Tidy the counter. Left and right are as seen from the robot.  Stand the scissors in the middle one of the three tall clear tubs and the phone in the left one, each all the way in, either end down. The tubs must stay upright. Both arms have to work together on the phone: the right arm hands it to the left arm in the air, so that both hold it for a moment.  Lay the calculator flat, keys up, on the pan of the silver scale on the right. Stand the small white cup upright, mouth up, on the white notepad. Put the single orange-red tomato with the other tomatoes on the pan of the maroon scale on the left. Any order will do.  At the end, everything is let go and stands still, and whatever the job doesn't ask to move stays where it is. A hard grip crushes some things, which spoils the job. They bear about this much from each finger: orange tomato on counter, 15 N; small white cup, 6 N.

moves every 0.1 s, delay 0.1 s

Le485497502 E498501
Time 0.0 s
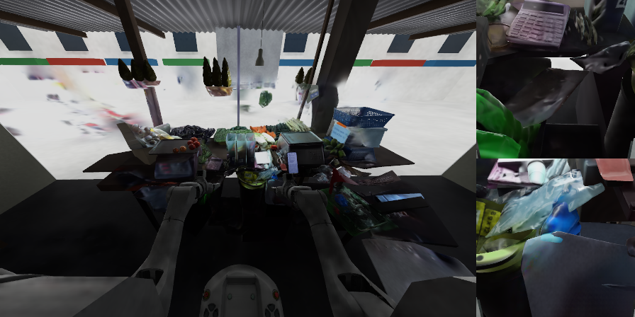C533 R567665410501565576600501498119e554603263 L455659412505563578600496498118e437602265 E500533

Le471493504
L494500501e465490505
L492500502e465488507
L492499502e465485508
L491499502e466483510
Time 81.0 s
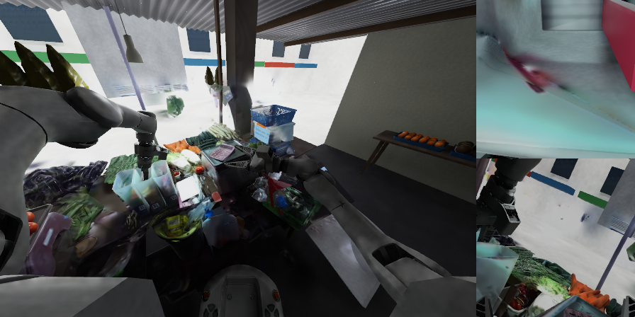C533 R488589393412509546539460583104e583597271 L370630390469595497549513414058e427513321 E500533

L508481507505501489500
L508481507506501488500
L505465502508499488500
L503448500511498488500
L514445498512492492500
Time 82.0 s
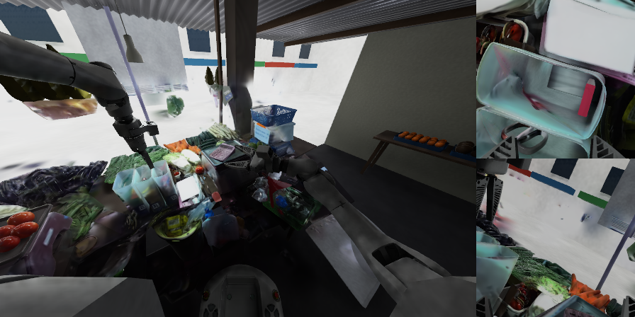C533 R488589393412509546539460583104e583597271 L389599388490597520573521435057e406482298 E500533

L512497496501492499488
L513499495501492499493
L508500496501494499500
L507504496501493499500
L510506498501491498500
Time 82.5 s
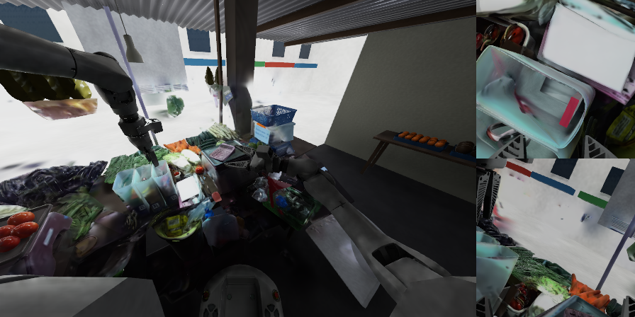C533 R488589393412509546539460583104e583597271 L395598388490597522582520447045e406481297 E500533

L511508496500490498500
L507507496501491498500e505498503
L507507496501491498500e506496502
L511499506503492498500
L511502504502491498500
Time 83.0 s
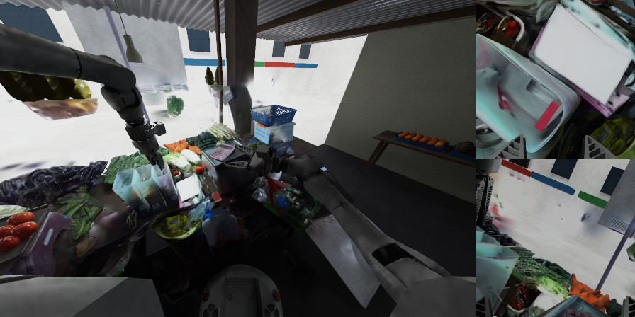C533 R488589393412509546539460583104e583597271 L402601386492597522591516462045e407481298 E500533

L507505499501492498500
L507506498501492498500
L510506499501490498500e507495503
L511505501502489498500e509493503
L509499507503492499500
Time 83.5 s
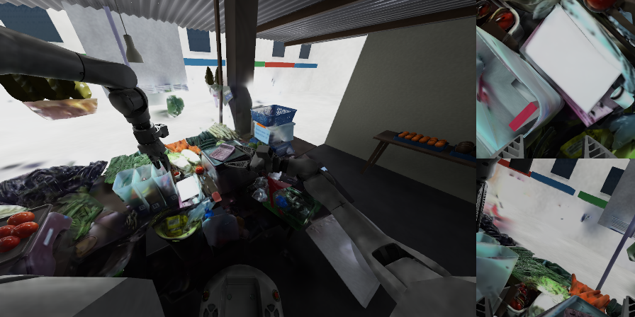C533 R488589393412509546539460583104e583597271 L408604384493598521597512479045e408482299 E500533

L509501504503493498500
L510504501502491498500
L512505501502490497500
L509504502502492498500
L509504501502492498500
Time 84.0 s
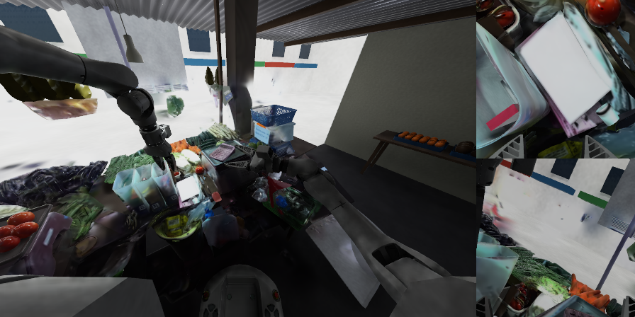C533 R488589393412509546539460583104e583597271 L414606385494597522600507494045e408481299 E500533

L511504501502490498500
L511505501502489498500
L509504501502491498500
L508506501501493498500
L508509500501493498500
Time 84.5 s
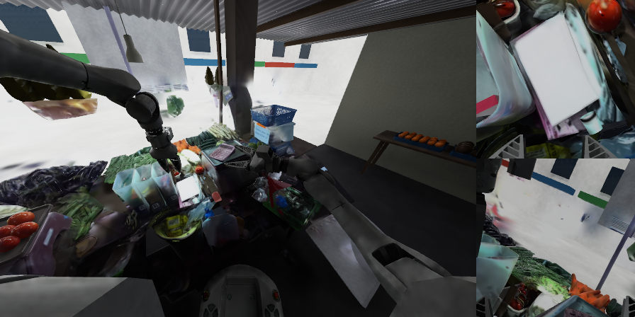C533 R488589393412509546539460583104e583597271 L420608385495597524599502510045e408482299 E500533

L507512499500493499500
L508512499500493499500
L508512499500493499500
L505509499500495500500
L503510499500496500500
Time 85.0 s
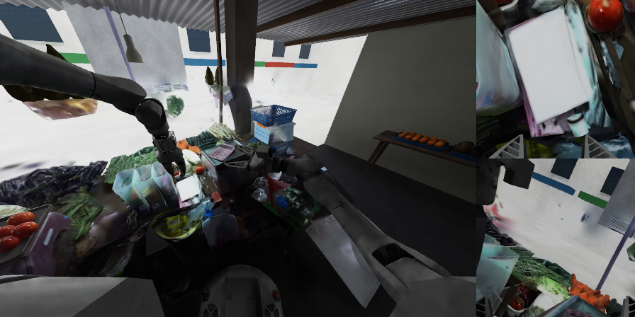C533 R488589393412509546539460583104e583597271 L424613384495597523598500521045e408483301 E500533

L504513499500496500500
L504515499500495500500
L505515499499495500500
L505515499499496500500
L504514500500496500500e497512505
